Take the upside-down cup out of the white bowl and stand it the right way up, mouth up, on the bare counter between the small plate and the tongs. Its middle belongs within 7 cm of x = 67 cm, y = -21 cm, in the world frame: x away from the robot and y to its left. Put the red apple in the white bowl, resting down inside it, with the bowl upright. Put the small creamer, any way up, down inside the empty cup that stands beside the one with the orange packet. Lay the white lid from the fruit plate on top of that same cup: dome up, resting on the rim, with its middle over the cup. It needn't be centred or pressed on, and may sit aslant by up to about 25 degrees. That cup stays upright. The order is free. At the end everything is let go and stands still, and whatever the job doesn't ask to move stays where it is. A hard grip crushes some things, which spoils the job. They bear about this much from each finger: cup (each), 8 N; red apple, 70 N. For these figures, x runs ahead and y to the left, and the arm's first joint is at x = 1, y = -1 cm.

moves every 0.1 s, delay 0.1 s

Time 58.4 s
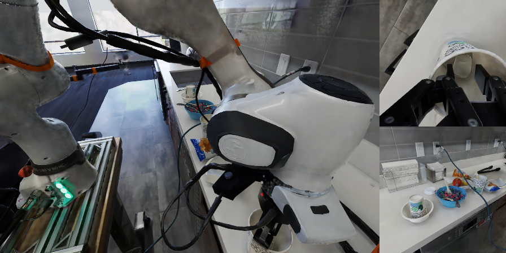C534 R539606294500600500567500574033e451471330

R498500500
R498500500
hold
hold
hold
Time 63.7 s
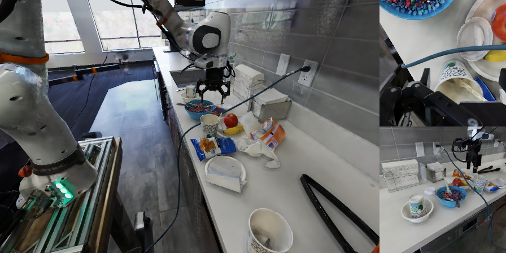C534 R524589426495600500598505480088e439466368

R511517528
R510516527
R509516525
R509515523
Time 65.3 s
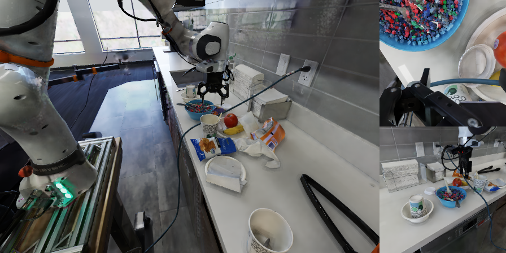C534 R526596438495600500598505479088e444473375

R503501501
R502499499
R500498499
R499498499
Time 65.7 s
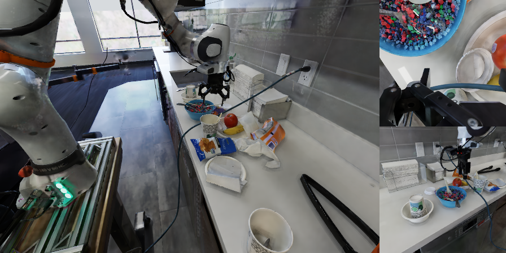C534 R527597439495600501598505478088e446474375

R498498500
R498498500
R498498499
R498498499
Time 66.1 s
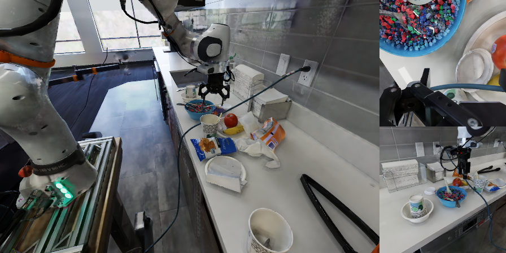C534 R527597439495600502598505478088e446474375

R498498498
R498498498
R497509490498497498472
R495520481495494496472
R494520482495495496475
R494524480495495496464
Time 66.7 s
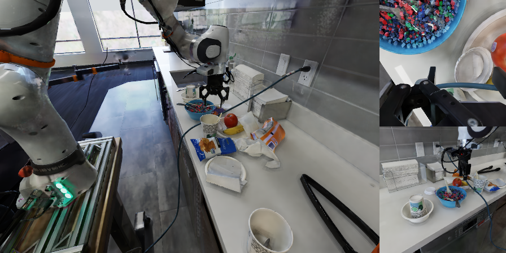C534 R527599437497600500598503481069e446474375

R495524481495496497474
R496522483495496497479
R498522487497497498482
R500522491498498498492
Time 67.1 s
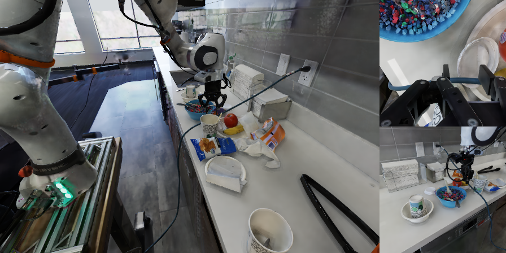C534 R525605432500600496599500485040e446474375

R501521493
R501519494
R502515496
R502513497
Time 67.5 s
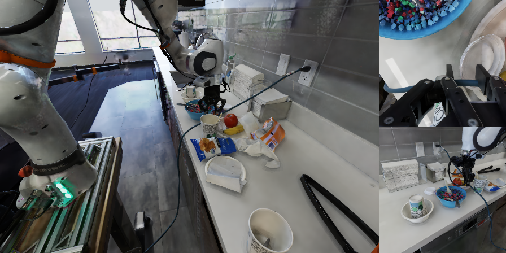C534 R525609430500600495599499485035e447475376

R502513497
R502514497
R502515497
R502513497
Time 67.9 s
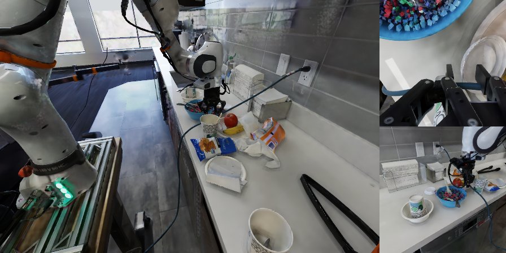C534 R525612430500600495599499485035e447476376

R502510497
R502508498498499499464
R502506498498499499464
R502505499499499499468
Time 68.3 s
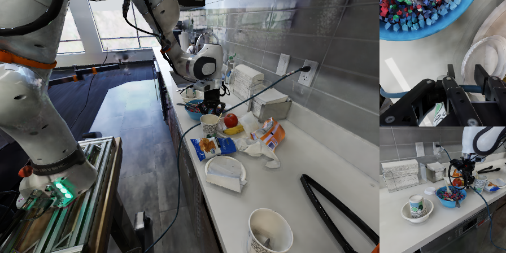C534 R525613430501600495599499485027e448477377

R502504500499499499478
R502502500500500500488
R501501500500500500495
R501501500500500500495
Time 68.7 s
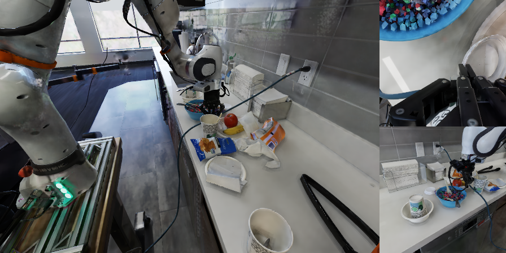C534 R525614430502600494599497486004e447477378

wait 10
R491490502500499501496
R483480503499499502496
R483460510496495504496
R483441515493491507496
R490427511490488510496
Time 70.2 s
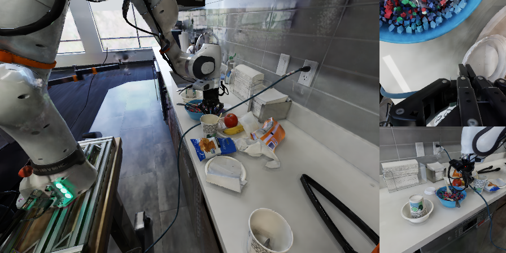C534 R523612431501600492599499489004e446477378

R498421505489487511496
R506424490488485513496
R512430479487484514496
R515441471487484514496
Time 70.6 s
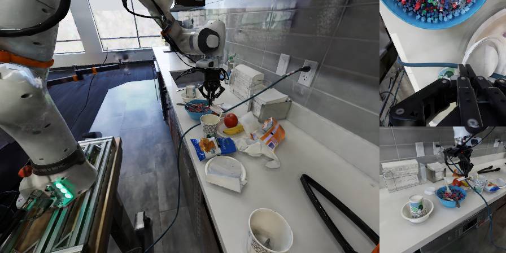C534 R523591434493598481600508502004e444474378

R518450467487484514496
R520461464487484514496
R522469463487483514496
R524478460487483515496
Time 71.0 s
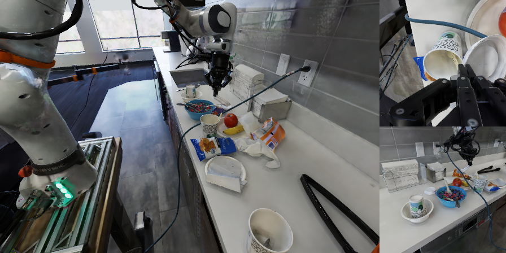C534 R528576424485593467596521517004e446477378

R524483458486483515496
R518489469490488512496
R518492468490488512496
R519493465489487513496
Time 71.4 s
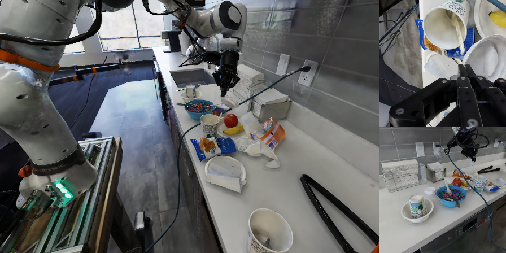C534 R535573413481586453589535528004e452483381

R515492470491489511496
R517493467490489511496
R518493463489487512496
R514492470492490510496
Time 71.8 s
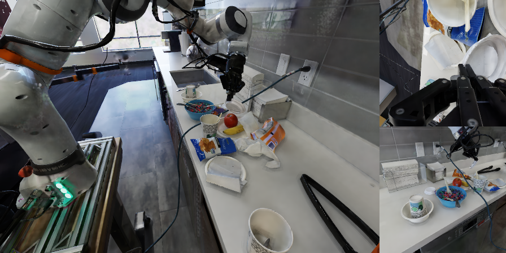C534 R540574403480579442581547535004e456490382

R515493468491490511496
R517493464490488512496
R515492468491490510496
R515494465491489511496
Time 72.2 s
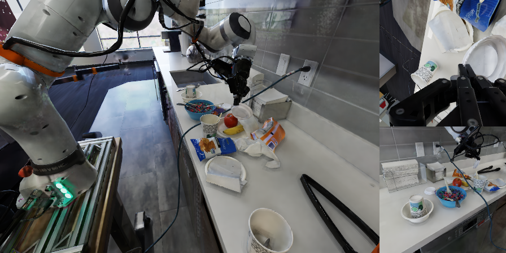C534 R545574394481571432571558540004e459495383

R516495461490489512496
R514494464491490511496
R514496460490490511496
R515497458490489512496
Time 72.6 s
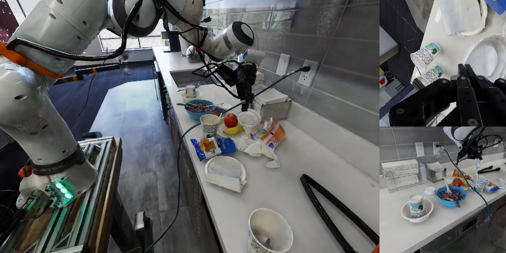C534 R550576384484562423560568542004e461499383

R513497463491490511496
R513501460491489511496
R514503458492488511496
R512503462493490509496
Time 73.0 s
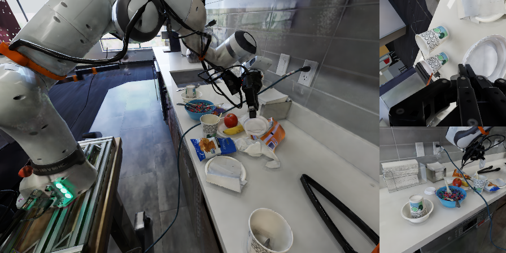C534 R555577373487552415548578540004e463502383

R512505459493490509496
R512507457493489509496
R510506461494490509496
R509508458494490509496
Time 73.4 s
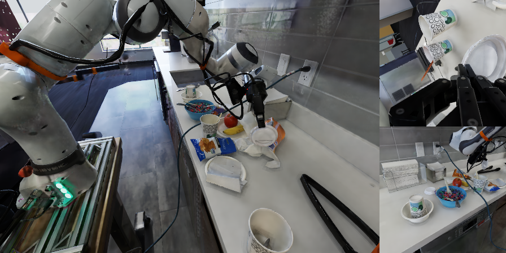C534 R559580362492543410538585538004e464502382

R509509456493490509496
R510510454493489510496
R511511452493488510496
R511512451493488510496
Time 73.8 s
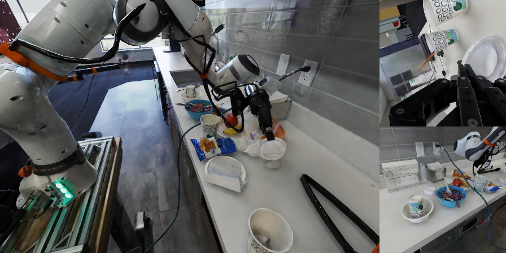C534 R563585351499535406527590534004e465503380

R511512451492489510496
R510512452492489511496
R510512453492489511496
R510512456493489510496
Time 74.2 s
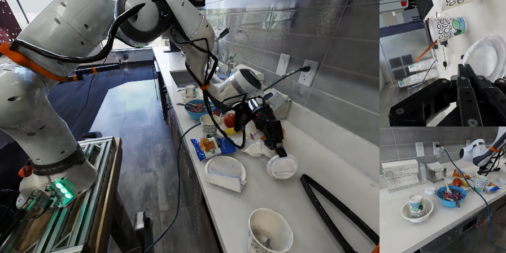C534 R567590337507527404515595527004e466503377

R506508467496492508496
R505506471497493507496
R504503475497494506496
R504502477497495506496
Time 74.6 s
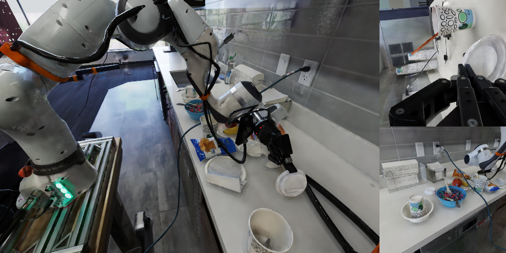C534 R570594327514521403505597522004e468505375

R503503479498496505496
R502503481499496504496
R502502483499497504496
R501501485499497504496
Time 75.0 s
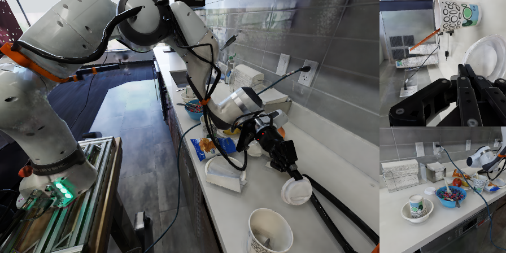C534 R572595322518518403501598518004e469506375

R501500486500498503496
R501500486500498503496
R501500486500498503496
R500500488500499503496
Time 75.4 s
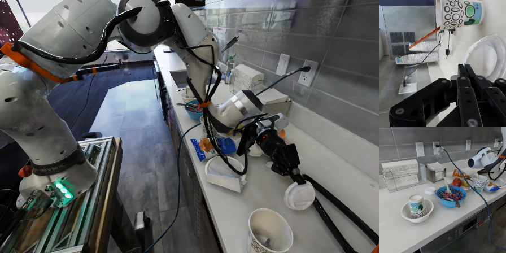C534 R573596320520516404499599517004e469506374

R499499490
R499499493
R499498494
R499497494
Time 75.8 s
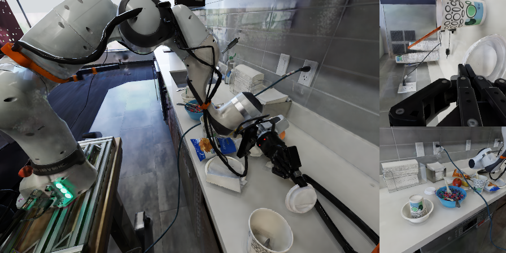C534 R573597318521516403497599516004e469507374

R499497494
R499497495
R499497496
R498497498
R498497500
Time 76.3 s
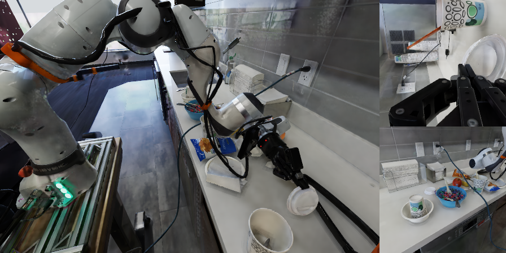C534 R573597317521516404496599516004e470506373

R497498501
R497499502
R497500502
R498501502
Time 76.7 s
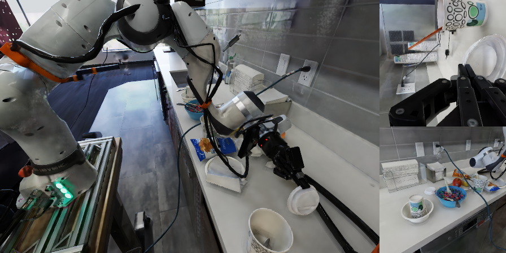C534 R573596316521517404496599517004e469505373

R499501502
hold
hold
hold
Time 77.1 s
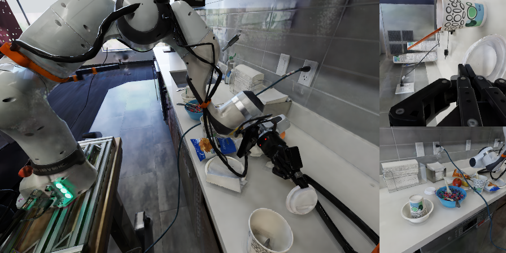C534 R572596317521518404496598517004e469505373

hold
R500509502
R500518505
R500523505
R501525503
R503520501
R505514500
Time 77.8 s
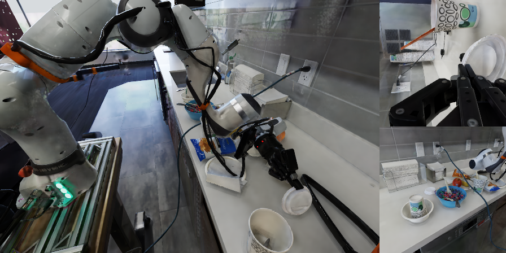C534 R571600319521518404494598517004e470506373

R506509500
R506506500500501497496
R504511505508501499514
R501517510516501501508
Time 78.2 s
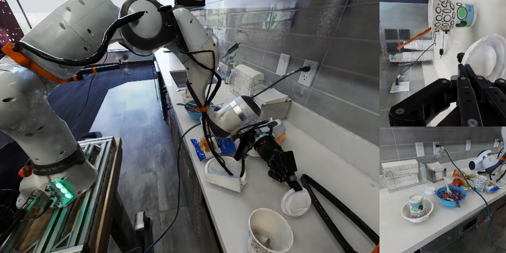C534 R572602319522518404494598517004e470507373

R498521514522501504520
R495519516526501505511
R491523519530501508523
R487523518530501509513
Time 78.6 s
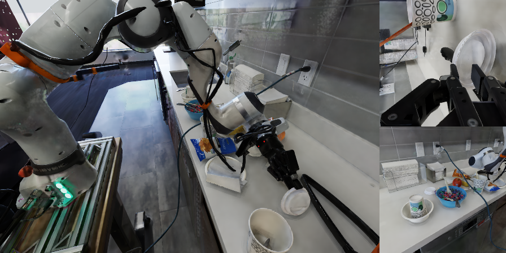C534 R574607323521535409494594535025e470505370

R485518516529500509526
R485514515528500509517
R485510513528499509529
R486507512528499509522
